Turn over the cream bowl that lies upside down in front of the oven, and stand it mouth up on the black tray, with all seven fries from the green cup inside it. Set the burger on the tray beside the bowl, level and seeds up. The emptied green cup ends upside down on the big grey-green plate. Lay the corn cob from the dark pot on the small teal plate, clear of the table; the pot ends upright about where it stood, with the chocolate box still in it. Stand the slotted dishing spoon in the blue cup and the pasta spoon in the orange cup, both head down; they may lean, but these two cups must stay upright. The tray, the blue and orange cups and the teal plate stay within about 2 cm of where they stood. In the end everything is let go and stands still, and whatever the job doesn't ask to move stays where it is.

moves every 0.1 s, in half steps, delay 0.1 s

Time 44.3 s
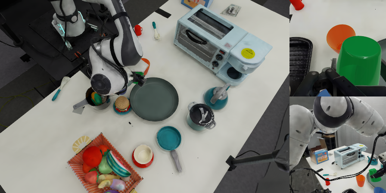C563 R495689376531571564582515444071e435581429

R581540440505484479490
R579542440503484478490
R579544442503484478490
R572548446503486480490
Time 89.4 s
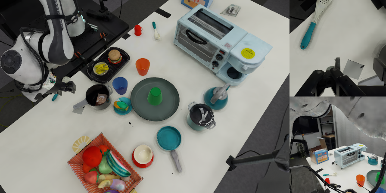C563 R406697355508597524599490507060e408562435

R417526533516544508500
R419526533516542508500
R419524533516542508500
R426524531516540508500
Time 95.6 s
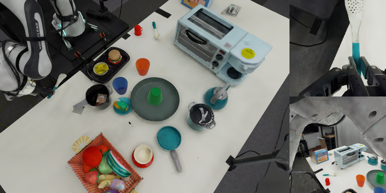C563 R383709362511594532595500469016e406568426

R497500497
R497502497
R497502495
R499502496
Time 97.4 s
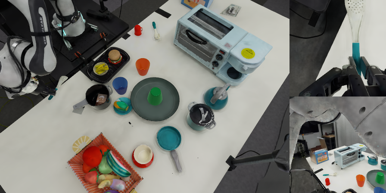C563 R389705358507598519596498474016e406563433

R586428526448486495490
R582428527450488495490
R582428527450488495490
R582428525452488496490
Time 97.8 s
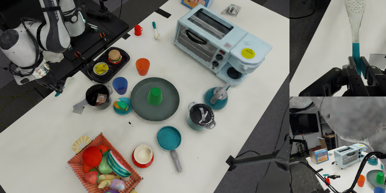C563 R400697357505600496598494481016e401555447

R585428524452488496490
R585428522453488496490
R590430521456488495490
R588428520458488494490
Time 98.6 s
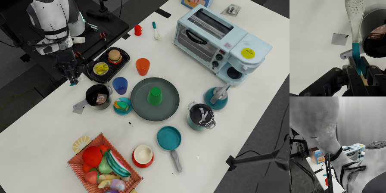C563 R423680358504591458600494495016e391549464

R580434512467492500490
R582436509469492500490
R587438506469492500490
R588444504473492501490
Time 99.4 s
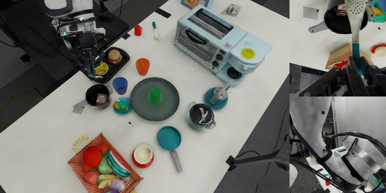C563 R447666359504575434600496502016e396548471

R603488510480492505490
R602500512484492504490
R600508511489492503490
R586516510493494502490
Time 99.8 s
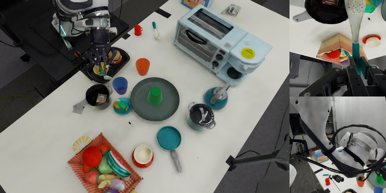C563 R460663359503568427600499504016e399549470

R574522509496494501490
R553528509
R539532510
R526534511
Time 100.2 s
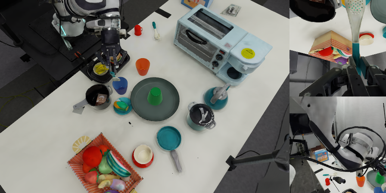C563 R467665359503566425600500504016e401550465

R520534511
R517536515
R517538515
R516542517
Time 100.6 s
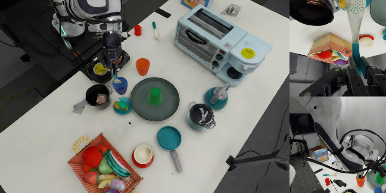C563 R468669358503566425600500504016e403550462

R516544517
R516550517502494500490
R518554517502494500490
R518558517504494501490
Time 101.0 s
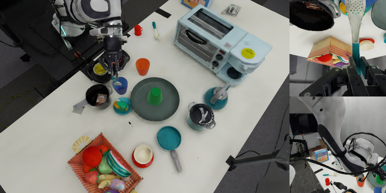C563 R468674358503566425600500504016e404551458

R518560517504494501490
R518546517504494501490
R518544517504496499490
R518538519
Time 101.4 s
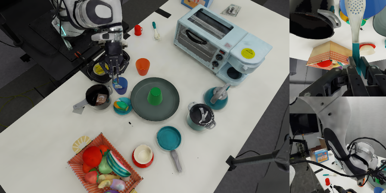C563 R468681358503566425600500504016e406553453

R518536519502494499490
R515534520502494500490
R515532520504494501490
R515530520504494501490
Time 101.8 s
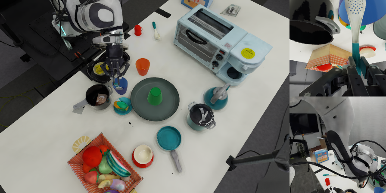C563 R468685358503566425600500504016e407555450

R515524520504494501490
R515524520504494501490
R515526520504494499490
R515522520502494499490
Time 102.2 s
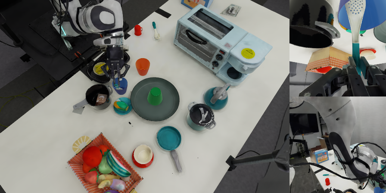C563 R468687358503566425600500504016e408556448

R514518520
R514514520
R513510522504496501490
R513508522504496501490
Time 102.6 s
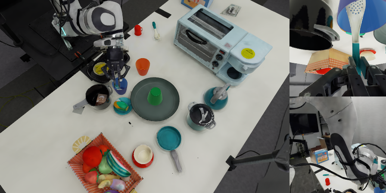C563 R468688357503566425600500504016e409556447

R513508522504496501490
R509508521
R504508516
R497506512
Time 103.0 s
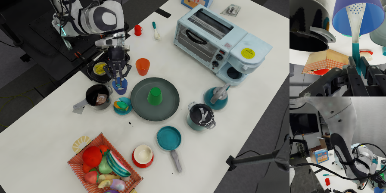C563 R471689359505566425600500506016e409556447

R494504507
R495502505
R495500503
R496498501
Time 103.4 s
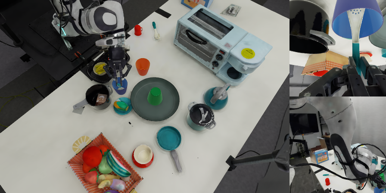C563 R470690360505566425600500506016e409556446

R498498501
R498496501
R498496501
R498496500
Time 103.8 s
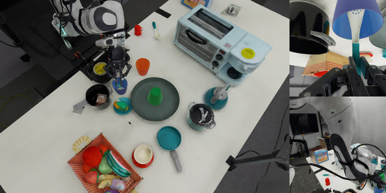C563 R470690360504567426600500505016e409556446

R498496500
R498496500
R498496500
hold
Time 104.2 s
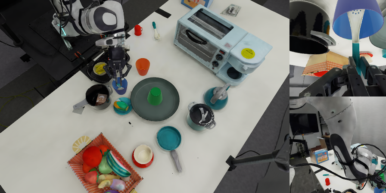C563 R470690360504567426600500506016e409556447

hold
hold
hold
hold
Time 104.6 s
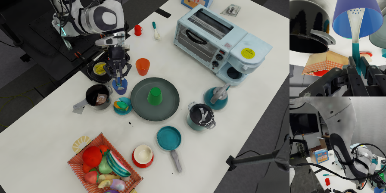C563 R470689360504567426600500506016e409556447

R498500500500500500529
R498498500500500500529
R500496500500500500528
R500494500500500500519
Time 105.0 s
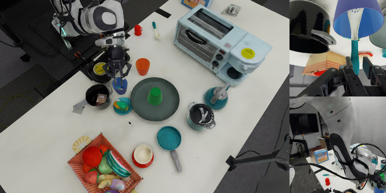C563 R470689360504567426600500506035e409556447

R500494500500500500509
R500494500
R498486516
R498480532
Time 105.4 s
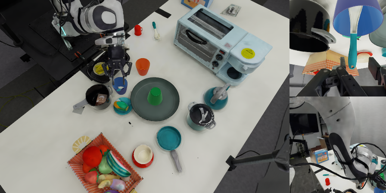C563 R470688360504567426600500506045e408555449

R498468547
R500458556
R508458566502498500500
R511464571504498501500
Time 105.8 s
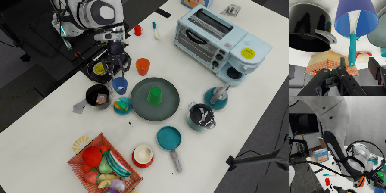C563 R469684367504568427600500505045e407553455

R517476579510498502500
R521488582512498503500
R526500585516498504500
R529508588517496504500
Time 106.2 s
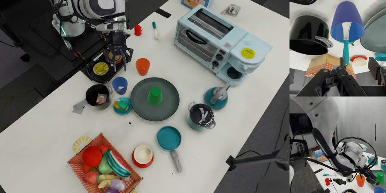C563 R472682378504573432600500506045e405551462

R531512588519496505500
R531514588519496505500
R531516588519498505500
R531516588521498505500
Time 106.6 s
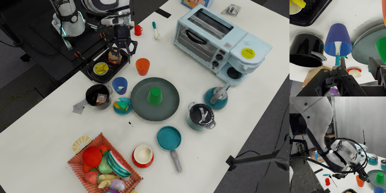C563 R477684391504581441600500507045e405550467

R531516590521498505500
R531516590521496505500
R529518590521496505500
R529518590521496505500
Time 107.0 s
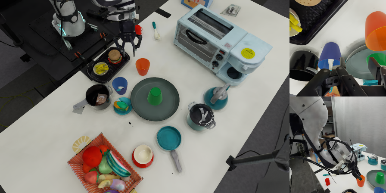C563 R482686403503587451600501508045e405550469

R528520592521496505500
R528520592521498505500
R526520593521498505500
R526522593521498507500
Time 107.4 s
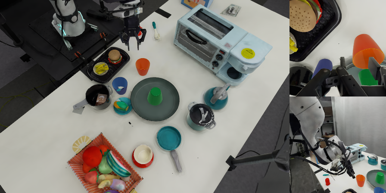C563 R487688416503593462600500509045e406550471

R524522593521496507500
R523526595522496510500
R523528597524498510500
R523530597524498512500
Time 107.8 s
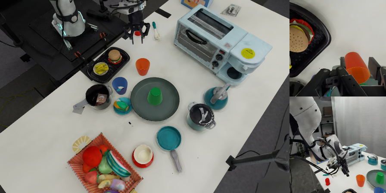C563 R491689427504596471599499510045e407550472

R525532597526498513500
R527530598526498513500
R531530599526498513500
R532530601526496513500
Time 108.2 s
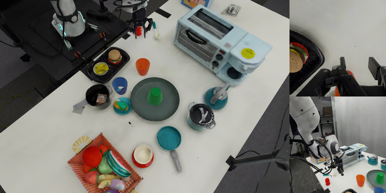C563 R496692440504599483599498511045e409550472

R532532603528496513500
R531532605528496513500
R531532605528496513500
R531530605530496514500
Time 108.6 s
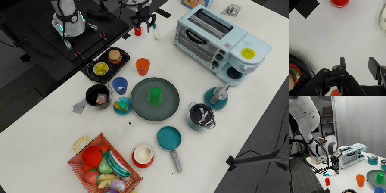C563 R500694453503600494599497512045e413551470

R531530607530496514500
R530530609530496514500
R530532611530496514500
R530534611530496514500
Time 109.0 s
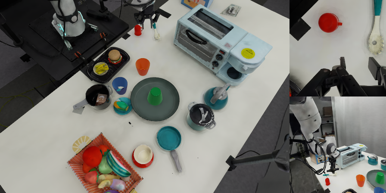C563 R505697465502600506599497513045e417553467

R529534613530496514500
R529536613531496514500
R529536613531496514500
R529536613531496514500
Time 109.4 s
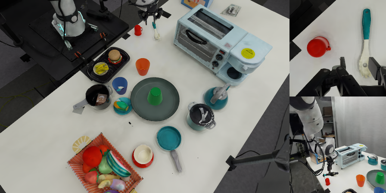C563 R510700477501598517599496514045e423557463

R527538606530496514500
R524540601528496513500
R518544583524496512500
R515548570520496511500
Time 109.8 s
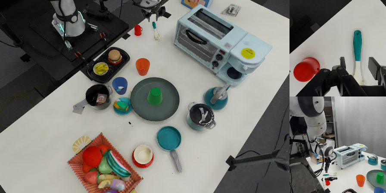C563 R513704488499596527599497514045e430561459

R510552552516498510500
R507554539513498507500
R505546530509498506500
R502544523506498508500
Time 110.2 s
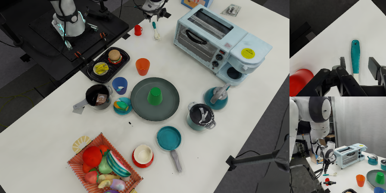C563 R515709491498595532599497514045e435565455

R503542521504498507500
R503540521502498507500
R501538521502498507500
R499538520500496506500
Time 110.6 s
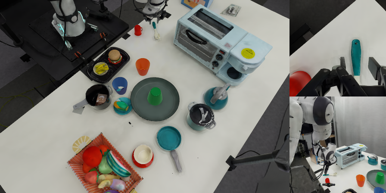C563 R515713491498594533599497514045e437567453

R499538518500496506500
R499538518500496506500
R499538518502496507500
R497534520502496507500
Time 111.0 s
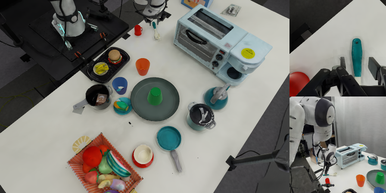C563 R515715491498594533599497514045e439569453

R497528520500496506500
R497524520500496506500
R497520520500496506500
R497520520500496506500
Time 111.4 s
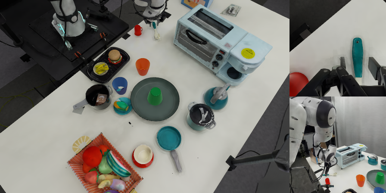C563 R515716490498594534599497514045e440570452

R497520520500496506500
R497518520500498506500
R497512514
R498506508
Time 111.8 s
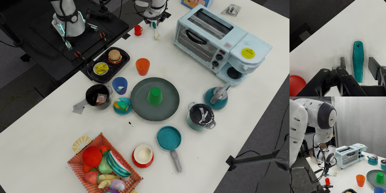C563 R515719493497594534599498516045e441571452

hold
R497496497
R497494497
R497494497
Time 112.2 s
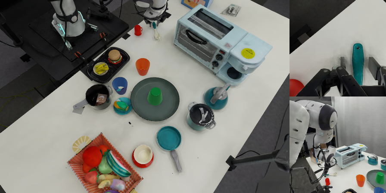C563 R515720493495594534599499515045e443572452

R497496497
R497496497
R497496497
R497496497
R497496497
R497496497
R497496497
R496498499
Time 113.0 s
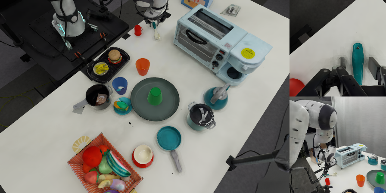C563 R515719493495594534599500515045e442572452

R496500499
R496500501
R496500501
hold
hold
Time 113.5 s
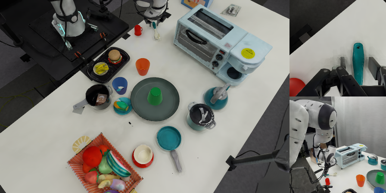C563 R515719493495594534599500515045e442572452

hold
hold
hold
R501500502500500498460
R501500504500500500460
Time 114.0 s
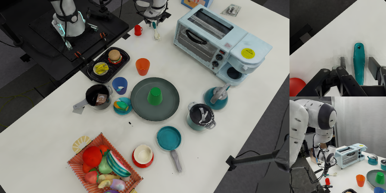C563 R515719493495594533599500516041e442572453

R501500504500500498460
R501500502500500498469
R501500502500500498479
R501500502500500498483
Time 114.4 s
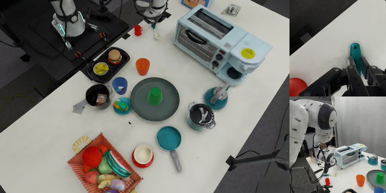C563 R514719493495594533599500516017e442571453

R503500503500500498483
R503500503500500498483
R503480505
R502460507
R502440509
R497428512
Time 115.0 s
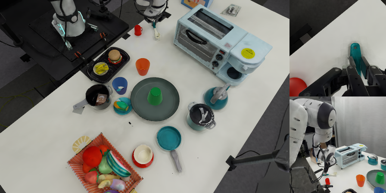C563 R516716494496594533599498516017e440570454

R492442508
R491462504
R489482501
R491494502505500505490
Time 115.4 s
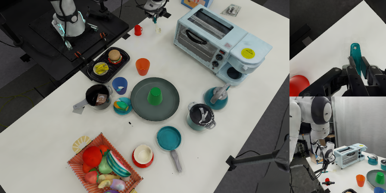C563 R516709494497595532599498516017e436566456

R493498504505502505490
R495496505505500505490
R499496506
R501496504
